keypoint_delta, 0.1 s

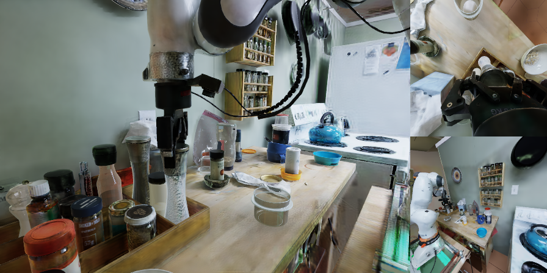R -64 136 437, 0 100 0, -13 0 -99, 80. Camera 301, 0 19 98, 100 0 0

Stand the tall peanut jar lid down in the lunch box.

R498498500500501494501500503
